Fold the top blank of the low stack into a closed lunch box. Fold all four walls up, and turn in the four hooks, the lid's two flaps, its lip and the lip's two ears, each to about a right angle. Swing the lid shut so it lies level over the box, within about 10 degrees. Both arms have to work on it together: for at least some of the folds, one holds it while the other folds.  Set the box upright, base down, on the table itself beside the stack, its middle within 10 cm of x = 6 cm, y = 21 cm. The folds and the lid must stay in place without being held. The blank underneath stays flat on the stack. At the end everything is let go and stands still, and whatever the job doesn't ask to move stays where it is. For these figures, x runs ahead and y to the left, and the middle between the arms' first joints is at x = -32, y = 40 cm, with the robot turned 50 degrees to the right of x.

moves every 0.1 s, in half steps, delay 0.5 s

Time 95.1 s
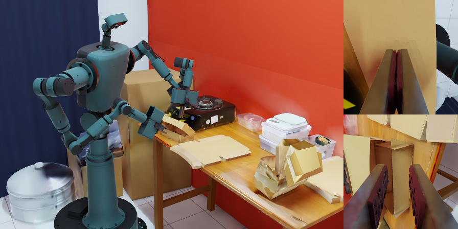C520 R493683696564558550458582461016e386681644 L510675726483597484420476445000e515650794

L495524497e478530494
L494530499
L497520498
L498520499
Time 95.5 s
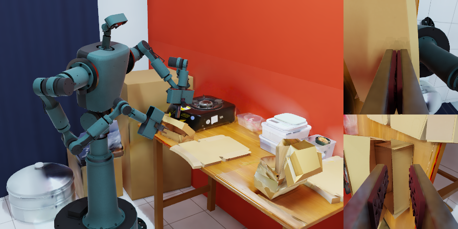C520 R493683696564558550458582461016e386681644 L506674722486598485422480440000e514651790

L498524499e479526500
L500526500e476530498
L497526501
L498520499
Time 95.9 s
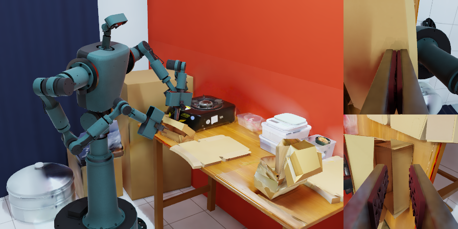C520 R493683696564558550458582461016e386681644 L505678722487598485422481440000e511655789

L500516500
L500516500
L501516503e480520498
L501514503e478522494
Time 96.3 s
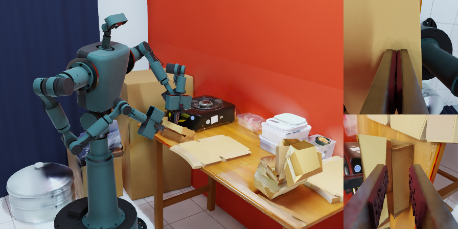C520 R493683696564558550458582461016e386681644 L505684722487598485422481440000e508658789

L498514499
L500512500
L500510500
L500510500
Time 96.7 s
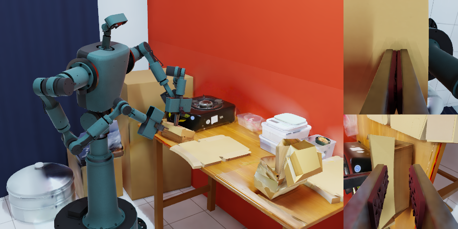C520 R493683696564558550458582461016e386681644 L505687722487598485422481440000e506660790

L500506500e484514496
L502506501e483514493
L500508500
L499508502
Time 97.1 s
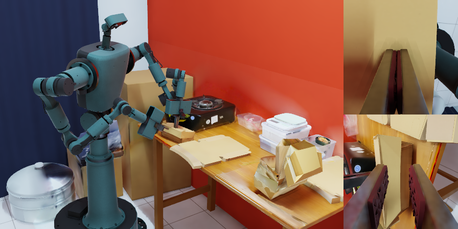C520 R493683696564558550458582461016e386681644 L505690721487598485422481440000e503663789

L500506500
L502508501
L502508501
L499508502e486512497
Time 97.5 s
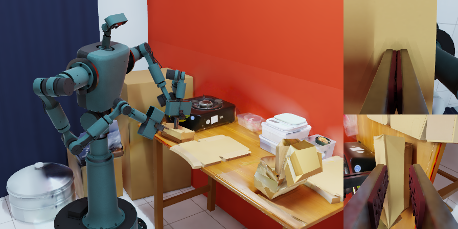C520 R493683696564558550458582461016e386681644 L504691721487598485422481440000e502665789

L500508500e484514496
L500508500
L502508501
L501504503
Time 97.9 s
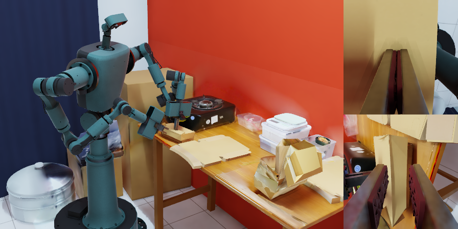C520 R493683696564558550458582461016e386681644 L505692722487598485422481440000e501666789

hold
hold
hold
L504488497500500500530
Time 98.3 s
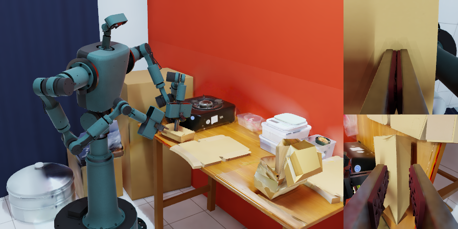C520 R493683696564558550458582461016e386681644 L505694722487598485422481440000e499667789

L508478498500500500530
L510474499500498500518
L508474498
L508472498
L508472498
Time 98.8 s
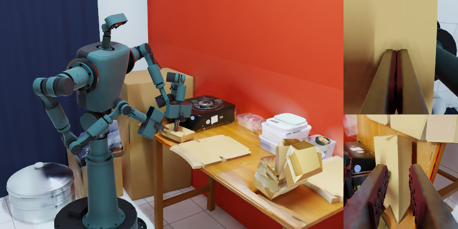C520 R493683696564558550458582461016e386681644 L505694722487598485422481440012e499667789

L509472496
L508480498
L508480498
L508476498
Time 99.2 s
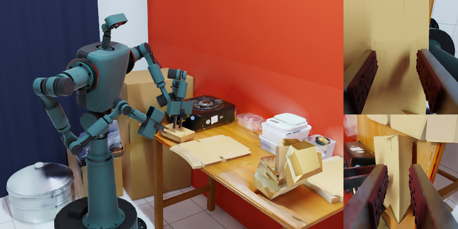C520 R493683696564558550458582461016e386681644 L507688722487598485422481440030e501664787

L508474498
L508474498
L508472498
L508472498
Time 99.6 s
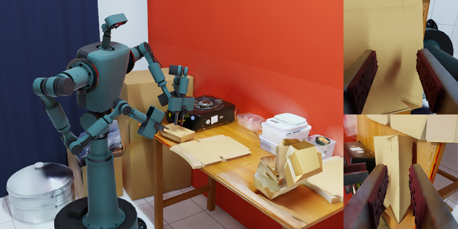C520 R493683696564558550458582461016e386681644 L509683721487598485422481440030e504661784

L508474498
L508478498
L504490497
hold
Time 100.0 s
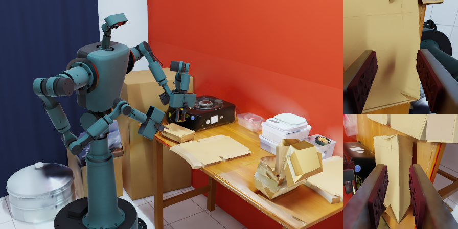C520 R493683696564558550458582461016e386681644 L510677721487598485422481440030e506658782

hold
hold
hold
hold
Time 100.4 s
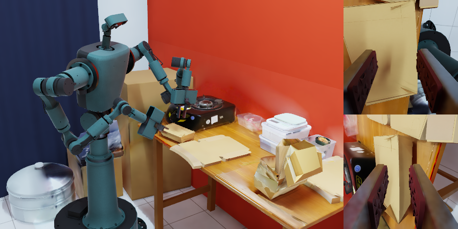C520 R493683696564558550458582461016e386681644 L512673720487598485422481440030e507656780

hold
hold
hold
hold
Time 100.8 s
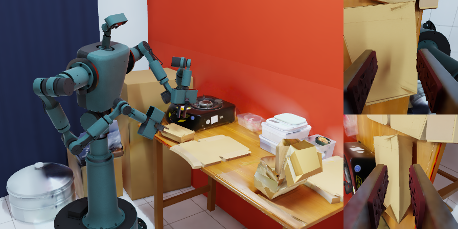C520 R493683696564558550458582461016e386681644 L512673720487598485422481440030e507655780

hold
hold
hold
hold
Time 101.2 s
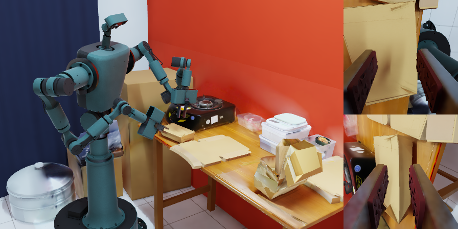C520 R493683696564558550458582461016e386681644 L512673720487598485422481440030e507655780

done
